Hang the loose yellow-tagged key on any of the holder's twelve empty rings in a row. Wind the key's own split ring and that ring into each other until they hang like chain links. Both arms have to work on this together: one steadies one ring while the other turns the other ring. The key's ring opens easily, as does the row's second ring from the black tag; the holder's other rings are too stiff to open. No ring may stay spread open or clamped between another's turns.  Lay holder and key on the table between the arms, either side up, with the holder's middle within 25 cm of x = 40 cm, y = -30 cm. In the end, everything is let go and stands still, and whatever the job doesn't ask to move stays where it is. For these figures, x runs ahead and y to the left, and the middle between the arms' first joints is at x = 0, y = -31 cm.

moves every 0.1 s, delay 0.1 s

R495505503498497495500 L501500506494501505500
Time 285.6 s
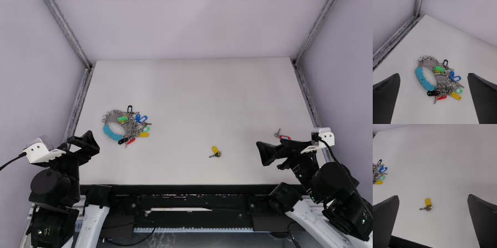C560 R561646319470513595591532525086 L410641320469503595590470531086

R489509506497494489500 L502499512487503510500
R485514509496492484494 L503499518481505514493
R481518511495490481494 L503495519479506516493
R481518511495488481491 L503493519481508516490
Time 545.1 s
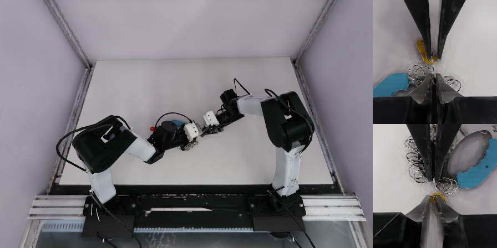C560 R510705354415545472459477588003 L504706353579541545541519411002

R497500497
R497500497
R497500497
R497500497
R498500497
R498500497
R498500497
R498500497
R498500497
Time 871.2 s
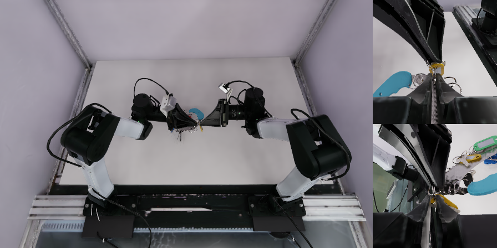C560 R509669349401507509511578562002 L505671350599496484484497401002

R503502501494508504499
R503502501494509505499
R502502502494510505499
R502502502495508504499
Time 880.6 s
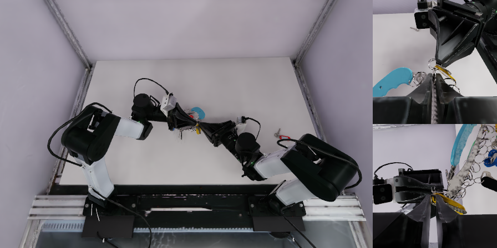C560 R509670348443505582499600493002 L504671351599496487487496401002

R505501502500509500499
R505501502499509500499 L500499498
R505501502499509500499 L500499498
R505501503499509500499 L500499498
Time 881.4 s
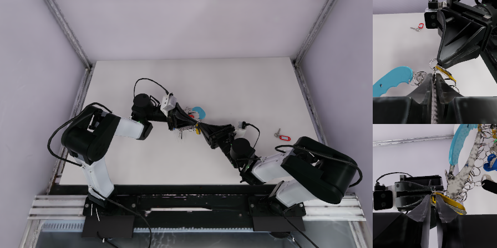C560 R509670348454505589498600493002 L505671351599496487487496401002

R504501505500507499499
R504501505500506499499
R503501506500504499499
R503501506500504499499
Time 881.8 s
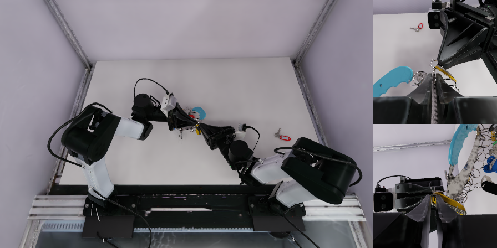C560 R509670347458505591498600493002 L505671351599496487486496401002

R503501506500503499499
R503501506500503500499
R503501506500503499499
R503501506500503499499
R503501506500503500499
R502501506
R502501506
R501501506
R501501506500503501499
R501501506
R500501506
R500500506500502501499
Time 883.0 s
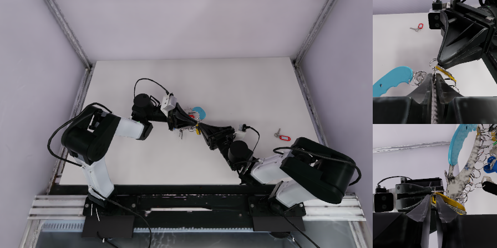C560 R509670347459505591497600493002 L505671351599496487486496401002

R499500506
R499500506
R498500506501501501499
R498500506
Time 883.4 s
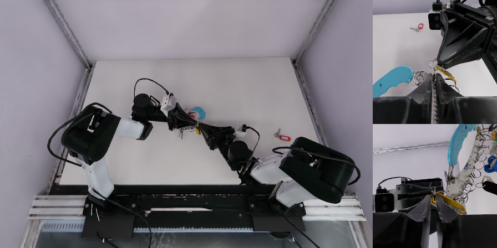C560 R509670347459505591496600493002 L505671351599496487486496401002

R497500506
R497500506
R497500505
R497500505
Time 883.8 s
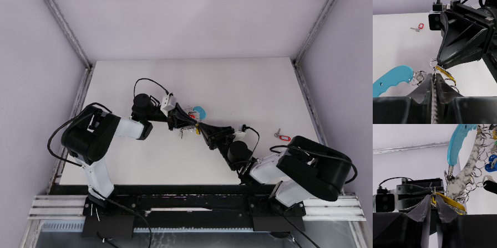C560 R509670348459504591495600493002 L505671351599496487487496401002

R497500505
R497500505
R497500505
R497500505
R497500505
R497500505
R497500505 L500500499501500500499
R497500505500500500499 L500500499502500500499
R497501505 L499500498504500499499
R497501505 L499500498504500499499
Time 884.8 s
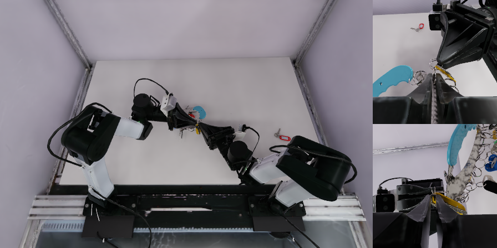C560 R509670348459504591495600493002 L505671351599496487487497401002

R497501505 L499500498505500499499
R496501505 L499500498506500499499
R496501504 L499500497506500499499
R495501503501497500499 L499500497506500499499
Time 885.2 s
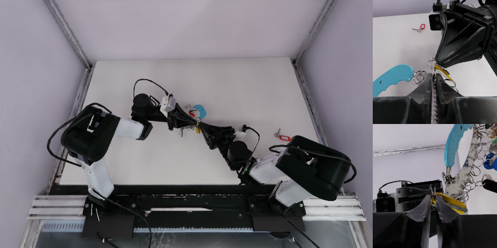C560 R510670348461504592494600493002 L505671351599496487487501401002

R495501503 L500500497506500499499
R495501503500497500499 L500500497506500499499
R495501503500497500499 L500500497506500499499
R495501503500497499499 L500500497506500499499
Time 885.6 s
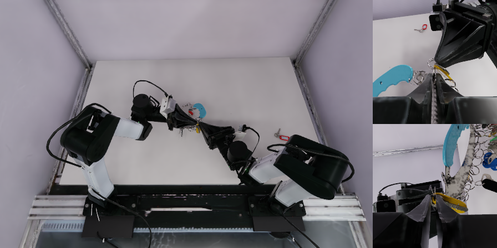C560 R510670348461504592494600493002 L504671351599496487487506401002

R495501503500496499499 L500501497507500499499
R495502503500496499499 L500501496507500499499
R495502503500496499499 L500501497505500499499
R495502502500497499499 L500501497503500499499
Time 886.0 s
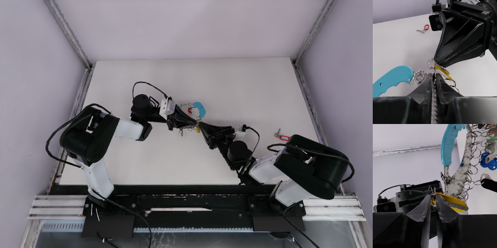C560 R510670348460504592494600493002 L504671351599496486487511401002

R495501502500497499499 L500501497
R495501503500497499499 L500501497
R495501503500497499499 L500501497
R495502502500497499499 L500501497
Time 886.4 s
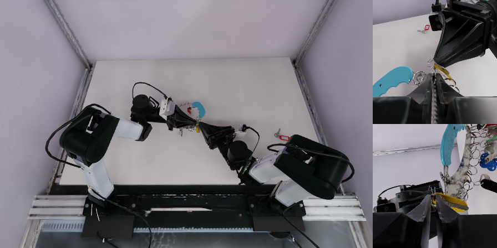C560 R509670348460504592494600493002 L504671351599496487487512402002

R495502502500497499499 L500501497
R495501503500497499499 L500501497
R495501502500499499499 L501501497501500500499
R496502502500501499499 L500501497499500500499
R496501502500503499499 L500501497
R496501503499504499499 L500501497497500500499
R496501503499505499499 L500501498496500501499
R496501503499506499499 L500501498495500501499
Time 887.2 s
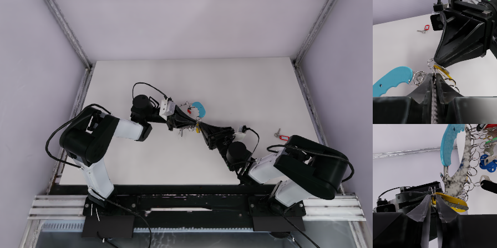C560 R510670348463504593494600493002 L504671351599496486487512402002

R497501504499506499499 L500501498495501501499
R497501504499506499499 L500501498494501501499
R497501504499506499499 L501500499493501501499
R497501504499507499499 L501500499493501501499
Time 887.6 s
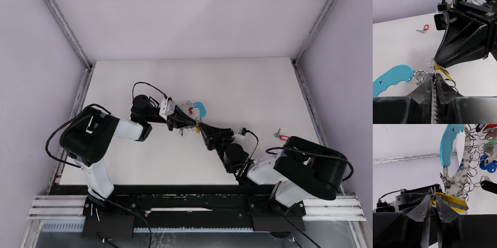C560 R509671348468505595494600493002 L504671351599496487487510401002

R497501505499508499499 L501500499493501501499
R498501505499508499499 L501500500493501501499
R498501505500508499499 L501500500493501501499
R498501505500508499499 L501500500492501501499
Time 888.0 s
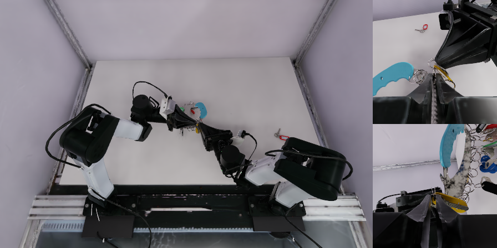C560 R509670348475505597494600493002 L504671351599496487488506401002

R498500506500506499499 L501500500493502501499
R498501506500504499499 L501500500495502501499
R498501506 L501501499496502501499
R498502505 L501501499496502501499
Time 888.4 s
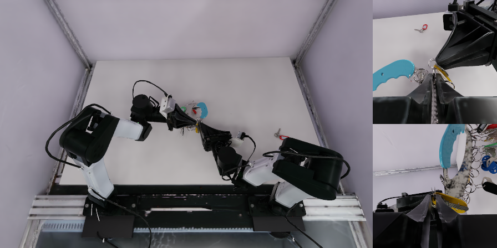C560 R509670348480505598494600494002 L504671351599496488488503401002

R498502505 L501502499496502501499
R498502505 L501502499496502501499
R498502505 L501502499496502501499
R498502505 L501502499496502501499
R498502505 L501502499496502501499
R498502505 L501502499496502501499
R498502505 L501502499496502501499
R498502505 L501502499496502501499
R498502505 L501502499496502501499
R498502505 L501502499497501501499
R498502505499503499499 L501502498
R498502505499504499499 L501502498498500500499
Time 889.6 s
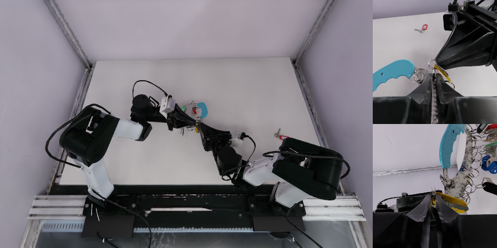C560 R509670348480505598494600494002 L504671351599496488488503401002

R498502504499505499499 L501502498498499500499
R498502504498505499499 L501502498498498500499
R498502504498505499499 L500502498499497500499
R498502504498505500499 L500502498499497500499
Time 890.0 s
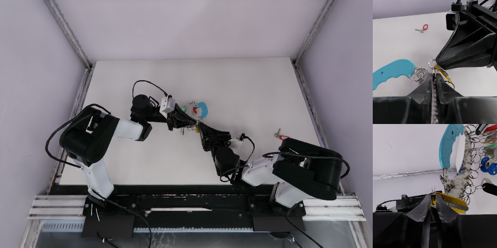C560 R509670348485506599495600493002 L504671351599496489490503401002

R498501504499504500499 L501501497500497500499
R499501504499504500499 L502501497501497500499
R499501503499505500499 L502501497502497500499
R499502503499505500499 L502502497502497500499
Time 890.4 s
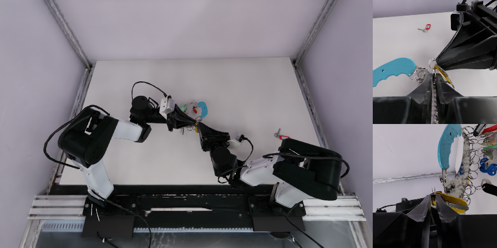C560 R509670348488506599494600493002 L504671351600496492492503400002

R499502503499505499499 L501502497501497500499
R499503504499505499499 L501503498501496501499
R499503504499505499499 L501503498501496501499
R499503504499505499499 L501503498501496501499
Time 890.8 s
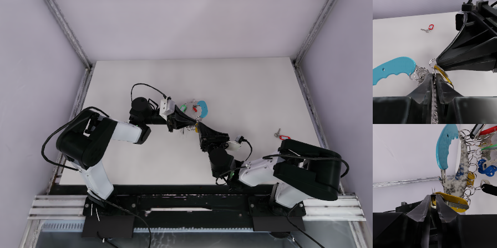C560 R509670348492506599494600493002 L504670351600495495495505400002

R499504504499505499499 L502504498501497501499
R499504504499504499499 L501505498
R499505504499503499499 L501506498
R499504504 L501505497
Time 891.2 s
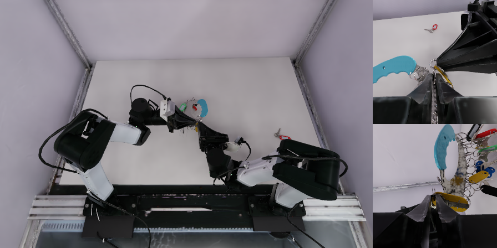C560 R509670348496506600494600493002 L504670351600496498498508400002

R499504504 L501505497
R498504504 L501505497
R498504504 L500505497
R498504504 L500505497
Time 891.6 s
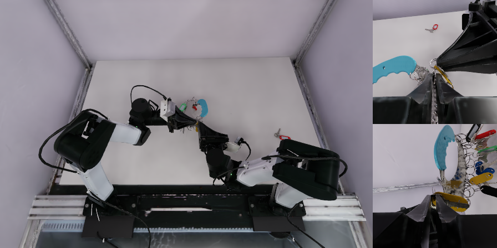C560 R509670348497507600494600493002 L504670351600496498498508400002

R498504504 L500505497
R498503504 L500505497
R498503504 L500505497
R498504504 L500505497
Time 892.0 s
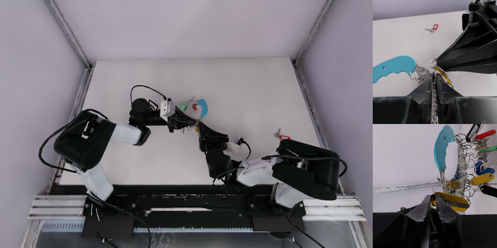C560 R509670348497507600493600493002 L504670351600496498498508400002

R498503504 L500505497499500501499
R499504503 L500505497501500501499
R499504503 L500505497502499501499
R499503503 L500505496503499501499
R500503503499499499499 L500505497503499501499
R500503503 L500505497503500501499
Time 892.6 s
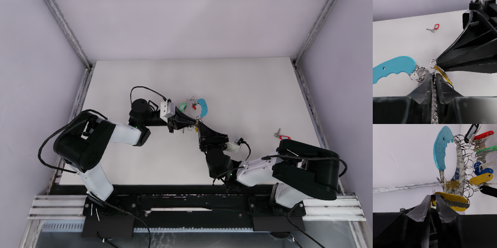C560 R509670348497507600494600493002 L504670351600496499499511401002

R500503503 L501505497503500501499
R501503503 L501505497504500500499
R501503503 L500504497504500500499
R501503503 L500504497504500500499
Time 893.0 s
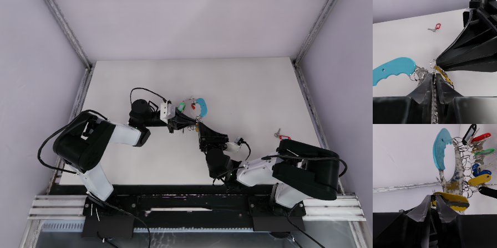C560 R509670348497507600494600493002 L504670351600496499499514401002

R501503503 L500504496505500500499
R501502503 L500504496505500500499
R502502503 L500503496506500500499
R502502503500498500499 L500503496505500500499
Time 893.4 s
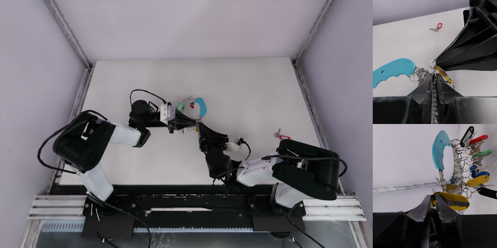C560 R509670348497507600495600493002 L504670351600496499500518402002

R502502503 L500503497504500500499
R502502503 L501504497
R502502503 L500504497
R502502503 L500504497
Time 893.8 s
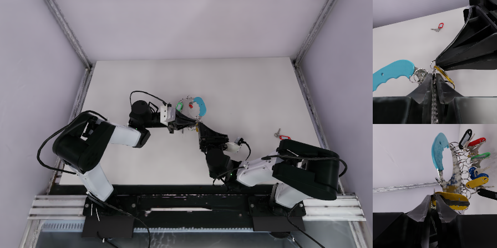C560 R509670348497507600494600493002 L504670351600496499500521402002

R502502503 L500504497
R502502503 L500504497
R502503503 L500504497
R501502503 L500504497
R501502500 L500504497
R501502498 L500504497
R501503496 L500504497
R501503494 L500504497
R502503495 L500503498
R502504497 L500503499
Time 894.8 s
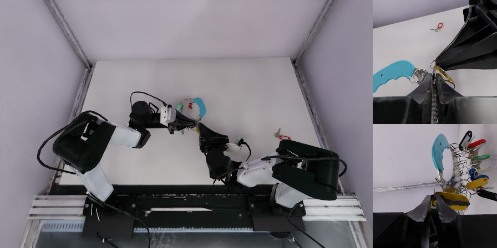C560 R509671347497507600495600493002 L504671350600496498499522402002

R503504498 L499502500
R503505499 L499502501
R504506500 L499502501
R505507500 L498502502
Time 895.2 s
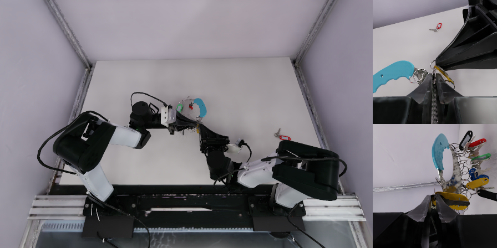C560 R510671346497507600494600493002 L505671350600496498499522402002

R505507501 L498502502
R506507501 L498502502
R506507502 L497503503
R506507502 L497503503
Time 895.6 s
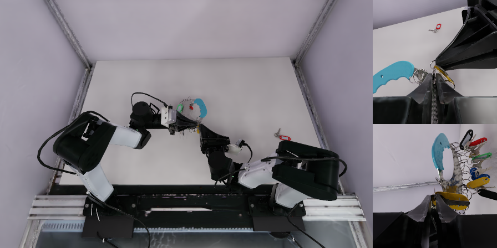C560 R510671346496506600493600494002 L505670349600496497498522402002

R506507502 L497502503
R506507502 L497502503
R506507502 L497502504
R506507502 L497502504
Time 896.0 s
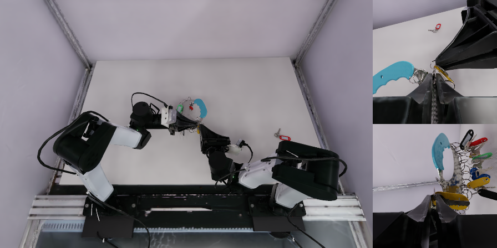C560 R510671346495506600493600494002 L505670349600496497498522402002

R505507503 L497502504
R505507503 L497502504
R505507503 L497502504
R505507503 L497502504
R505507502 L497502504
R505507500 L497502504
R505507501 L497502504
R506507501 L497502504
R506507501 L497502504
R506507501 L497502504
R505507501 L497502504
R505507501 L497502504
R505507501 L497502504
R505507501 L497502504
R505507501 L497502504
R505507501 L497502504
R505507501 L497502504
R505507501 L497502504
R505507501 L497502504
R505507501 L497502504
R505507501 L497502504
R505507501 L497502504
R505507501499500498514 L497502504
R505507501499500498507 L497502504
R505507501499500498506 L497502504
R496506498498495498500 L497501508500497500499
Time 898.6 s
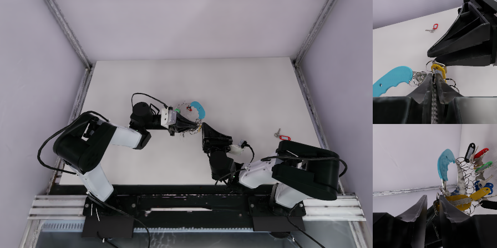C560 R514671347501505600493600495009 L505671347600496494495522403002

R491506495498492499500 L498499513500494500499
R489504495498492499500 L498499513500494500499
R489503496499492500500 L498500513500494500499
R490501496499494500505 L498500511500495500499
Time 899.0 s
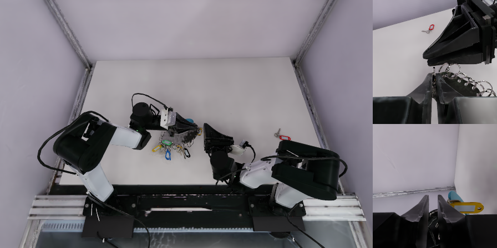C560 R514672347500507600495600493007 L505671346600496492493522403002

R493499496500496501505 L499500509500495500499
R496498493500497501509 L499500508500496500499
R499498491500499501506 L500500506
R504497485500500501509 L500500503
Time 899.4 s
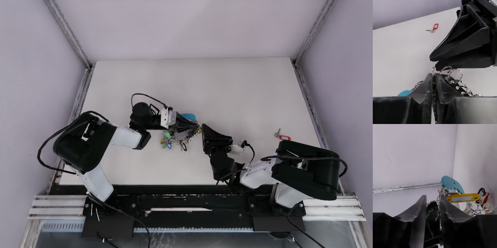C560 R513673346496507600495600492015 L505671348600496496497523403002

R508497482500501501505
R514497482501502500508
R516497486501504500505
R516498489501505499500
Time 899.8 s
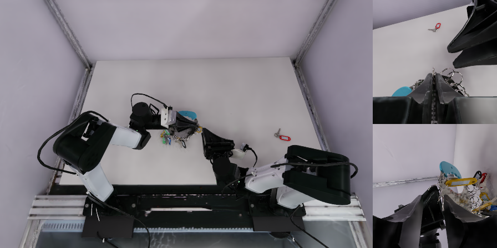C560 R513672340492508599494599492024 L505671349600496497498523403002

R514497492501505499500
R513498493500504499500
R513499494500504499500
R513500494500504499500
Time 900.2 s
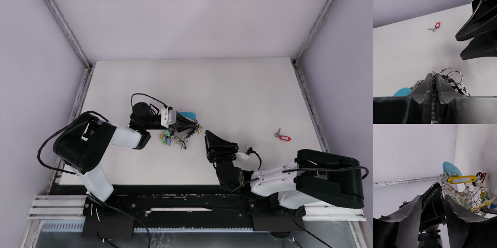C560 R516671337492507599493599492026 L505671349600497497498522402002

R513500494500504498500
R511502496500504498500
R509501498501504498500
R507502500501504498500
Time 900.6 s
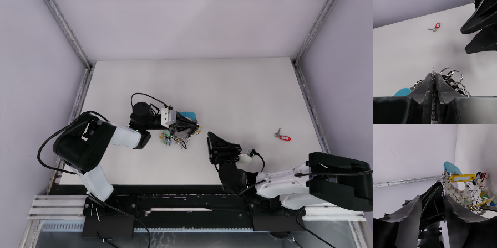C560 R518670335492508599493599492026 L505671349600497497498522403002

R506503500501504498500
R505501500501504499500
R504501500501504499500
R504500500501503499500
